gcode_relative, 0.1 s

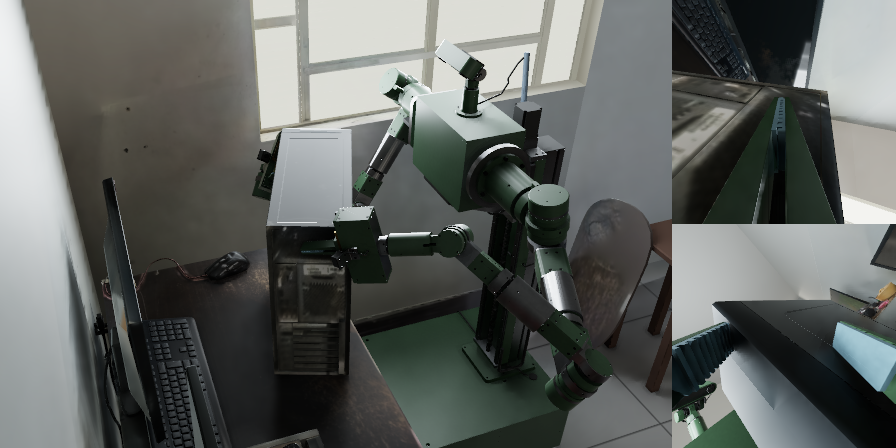R 465 -89 342, 7 82 57, 51 46 -72, 86. L 535 334 373, 76 -59 -25, 25 -9 96, 0. Camera 871 1411 1201, -28 -78 -56, -94 34 0

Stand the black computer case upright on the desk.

T1 G91 G1 X-1.0 Y-0.1 Z0.1 A0.0 B-0.2 C0.0 S85.7
T2 G91 G1 X-0.3 Y0.1 Z-0.3 A-0.2 B-0.5 C0.2 S0.0
